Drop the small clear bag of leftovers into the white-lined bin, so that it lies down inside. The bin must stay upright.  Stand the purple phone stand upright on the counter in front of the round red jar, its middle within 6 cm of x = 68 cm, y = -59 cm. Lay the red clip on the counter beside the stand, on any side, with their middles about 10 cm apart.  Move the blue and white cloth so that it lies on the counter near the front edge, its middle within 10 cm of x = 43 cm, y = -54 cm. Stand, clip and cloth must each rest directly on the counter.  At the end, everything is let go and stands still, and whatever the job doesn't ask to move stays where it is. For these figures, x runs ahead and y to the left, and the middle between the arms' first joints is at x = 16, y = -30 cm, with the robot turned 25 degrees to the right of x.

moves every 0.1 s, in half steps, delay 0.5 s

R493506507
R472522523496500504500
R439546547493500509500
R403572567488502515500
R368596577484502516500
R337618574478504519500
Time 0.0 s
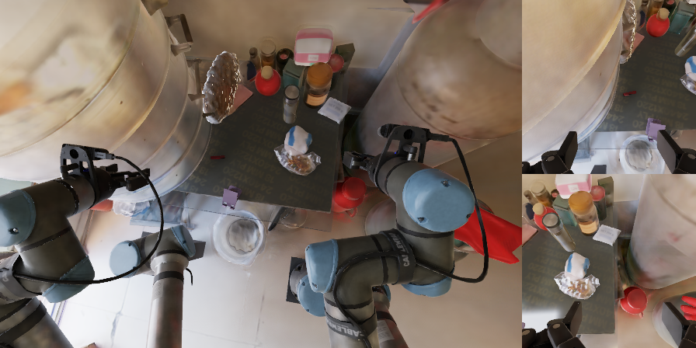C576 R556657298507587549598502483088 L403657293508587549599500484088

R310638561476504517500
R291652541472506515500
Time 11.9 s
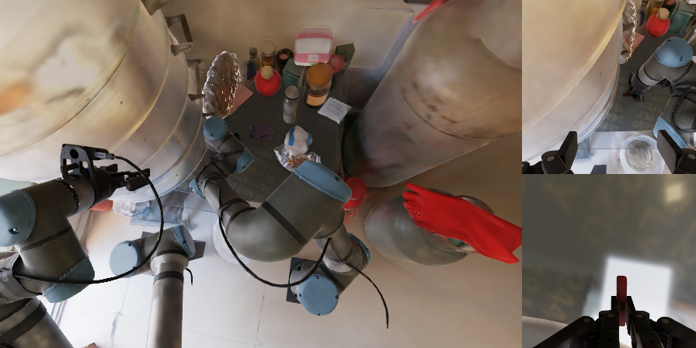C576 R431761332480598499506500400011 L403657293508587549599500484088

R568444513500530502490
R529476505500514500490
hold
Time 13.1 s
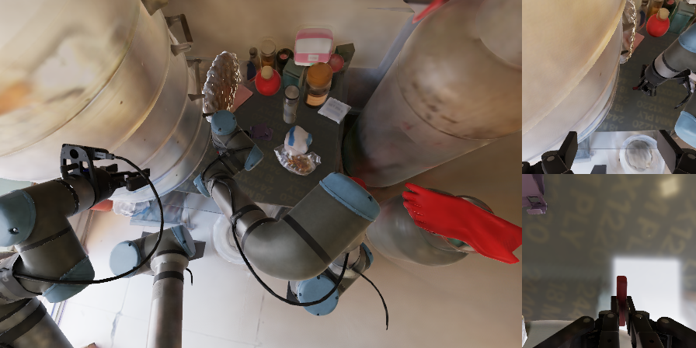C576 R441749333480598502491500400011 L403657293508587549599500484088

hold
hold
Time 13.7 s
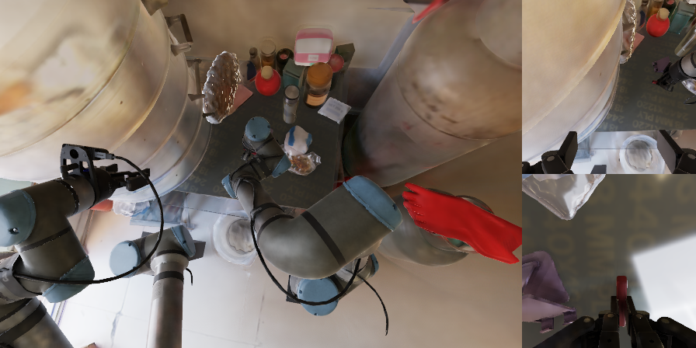C576 R467757338481598509456500410011 L403657293508587549599500484088

hold
R500510500
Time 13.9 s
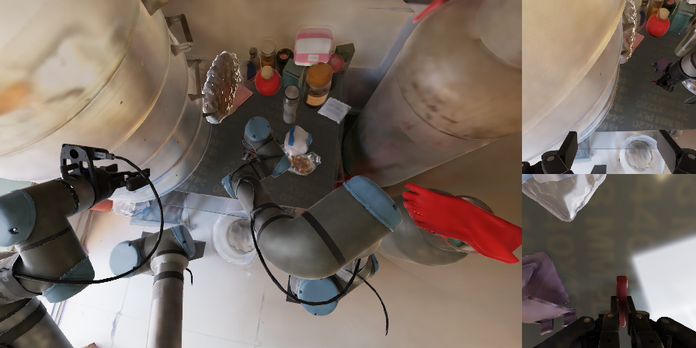C576 R467757338482598509456500410011 L403657293508587549599500484088

R500518498
R500524498
R502522498
R502514498498500500524
R502508498498500500524
R502504498498500500524
R502502500500500500514
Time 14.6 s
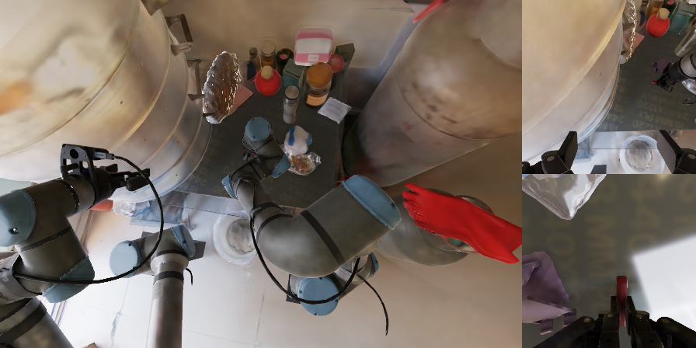C576 R467758338481598510456501410011 L403657293508587549599500484088

R502478500
R500452500
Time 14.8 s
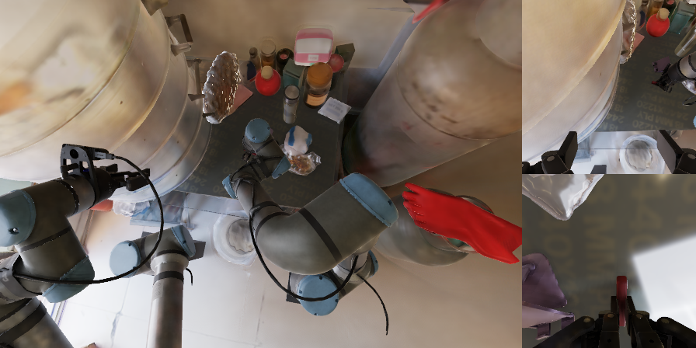C576 R467760338481598510456501410011 L403657293508587549599500484088

R539428506496516496540
R576420514493532493540
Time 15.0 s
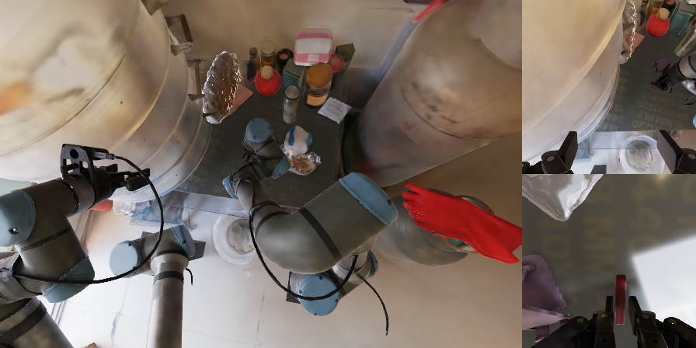C576 R467760338481598509456500410027 L403657293508587549599500484088

R568446513493528495540
R529474507498512498539
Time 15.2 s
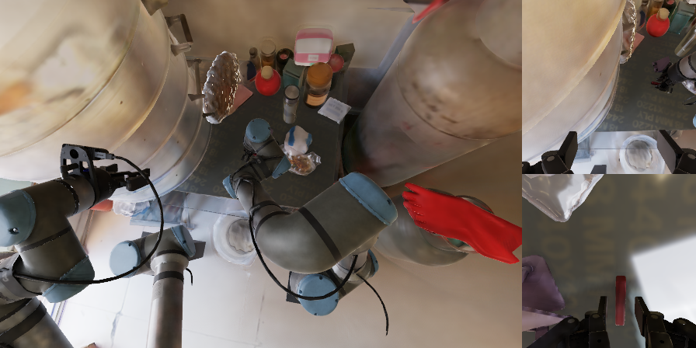C576 R467760337481598509456500410034 L403657293508587549599500484088

R498498502500500500527
R498498502500500500514
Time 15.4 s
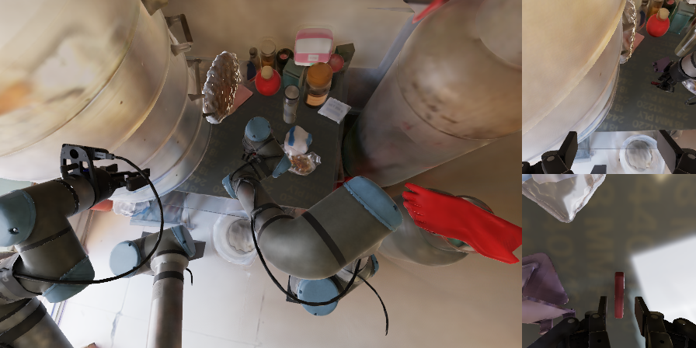C576 R468757337481598509456500410034 L403657293508587549599500484088

hold
hold
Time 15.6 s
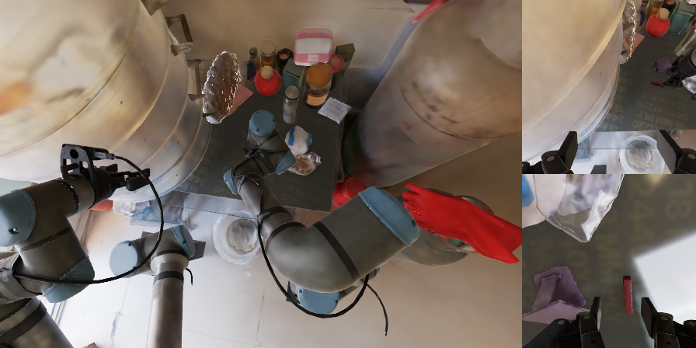C576 R475749338485599508446499416055 L403657293508587549599500484088

hold
R550500515496520496500
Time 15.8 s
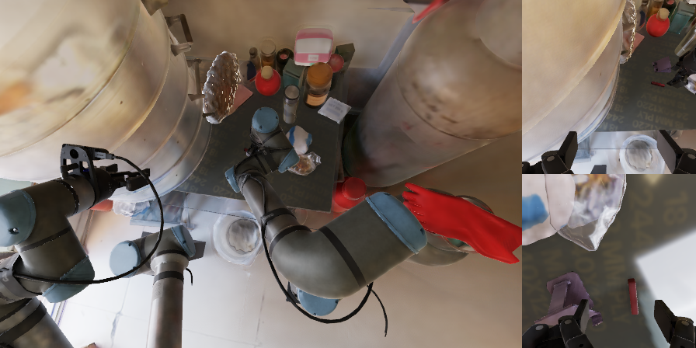C576 R477747339485599508444498417081 L403657293508587549599500484088

R661500536486560485500
R762498543479596476500
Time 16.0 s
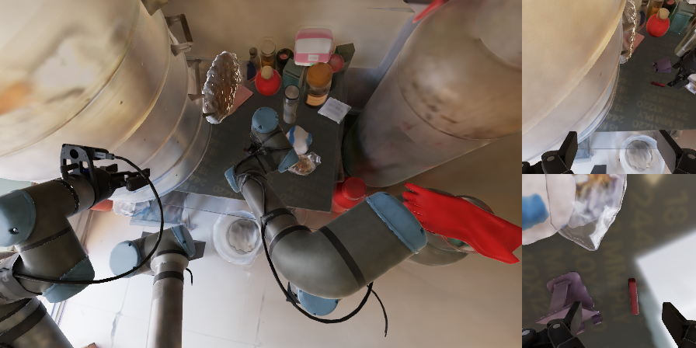C576 R477747339486599508444499417088 L403657293508587549599500484088

R746494527479588478500
R634496507489548489500
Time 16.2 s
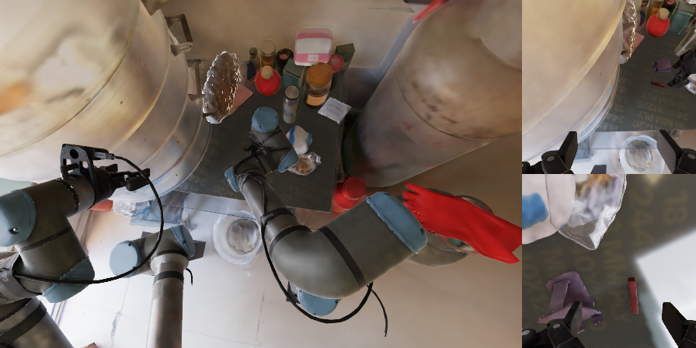C576 R477747339485599508444498417088 L403657293508587549599500484088

R536498500498514498500
hold
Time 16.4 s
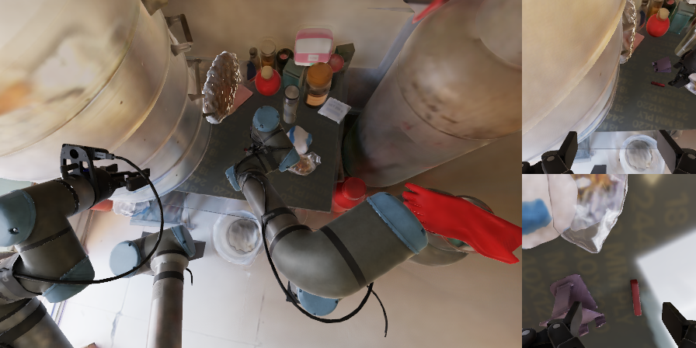C576 R482747340488599507438498421088 L403657293508587549599500484088

hold
hold
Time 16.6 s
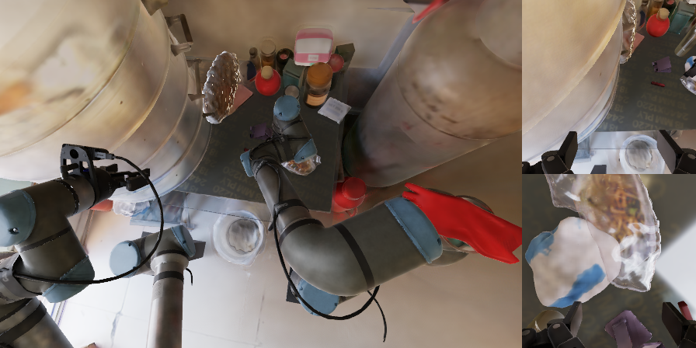C576 R507747344497600503417499444088 L403657293508587549599500484088

hold
R500512500498496498500
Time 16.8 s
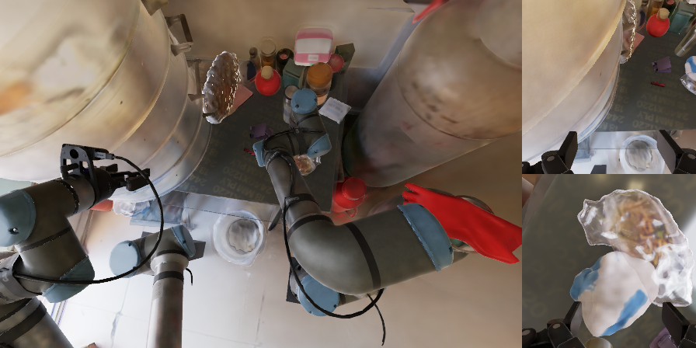C576 R518746345500600500410500455088 L403657293508587549599500484088

R500522504498492498500
R500532504500492498500
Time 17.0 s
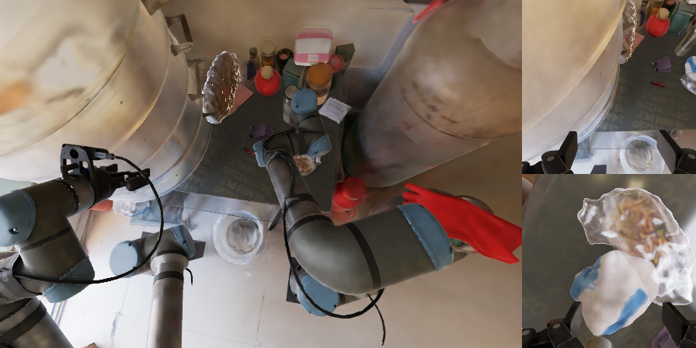C576 R517746345500600500410500456088 L403657293508587549599500484088

R499530506
R500530500
R500532498
R500532498
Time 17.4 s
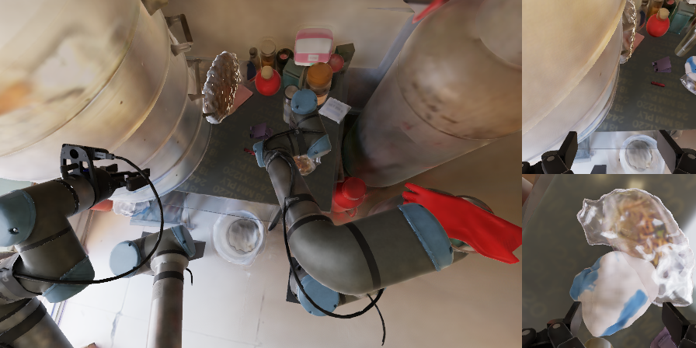C576 R518747345500600500411500455088 L403657293508587549599500484088

R500532500
R500528500
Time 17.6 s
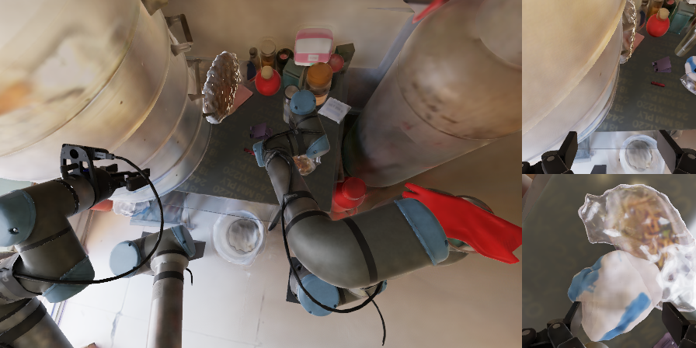C576 R517750345501600500412500453088 L403657293508587549599500484088

R502524498
R502514498498500500460
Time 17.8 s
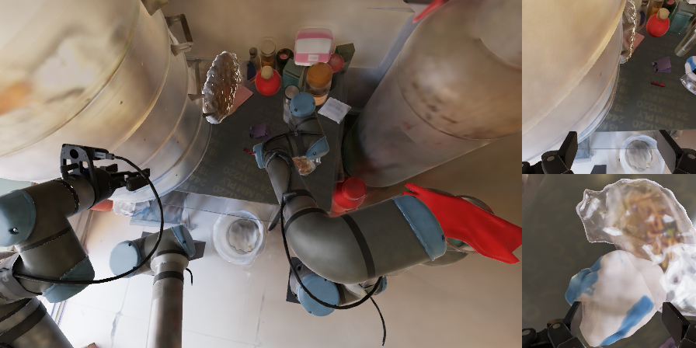C576 R517752346501600500412501452088 L403657293508587549599500484088

R502504498498500500460
R500498500498500500460
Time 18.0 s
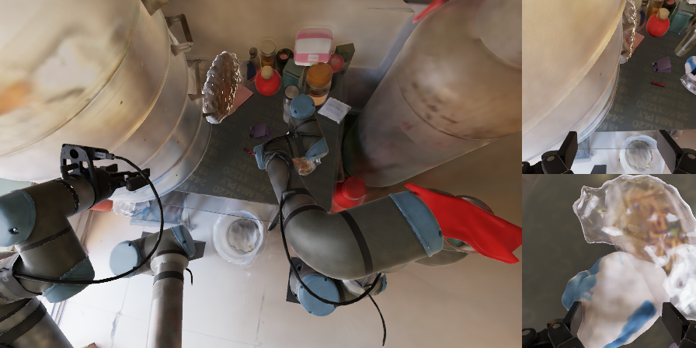C576 R517754345501600500412501452088 L403657293508587549599500484088

R498496502500500500460
R498494502500500500460
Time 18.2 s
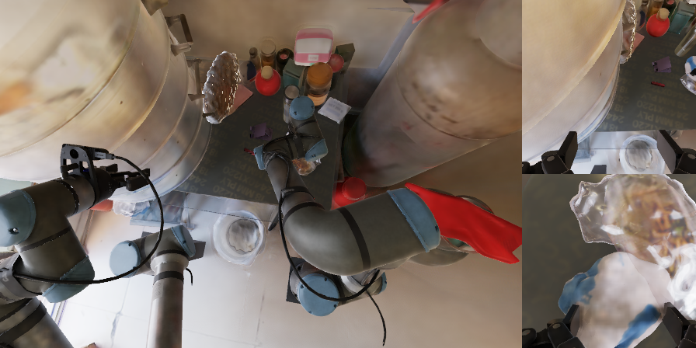C576 R517757346501600500412501452088 L403657293508587549599500484088

R500494502502500500460
R500494502502500500460
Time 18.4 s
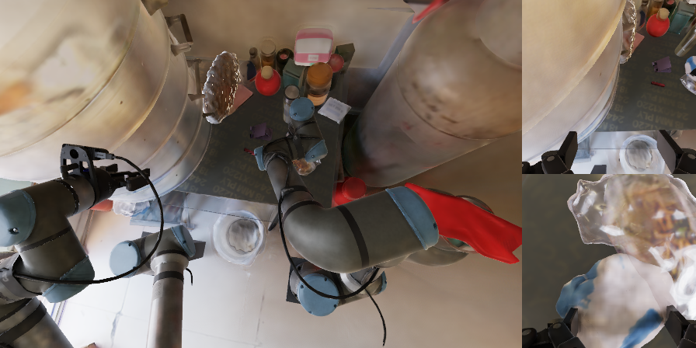C576 R517759345501600500412500452079 L403657293508587549599500484088

R500494504
R500492500
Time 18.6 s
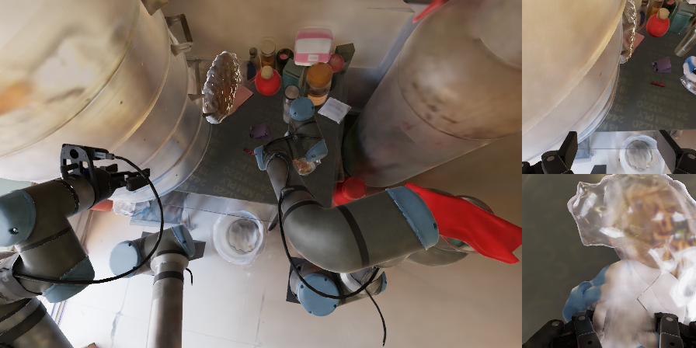C576 R518758345501600499412500452055 L403657293508587549599500484088

R500488500
R500474502
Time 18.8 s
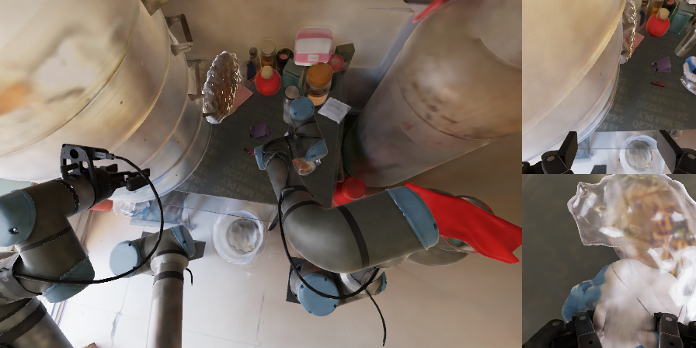C576 R517758345501600499412500452055 L403657293508587549599500484088

R498464504
R498448504
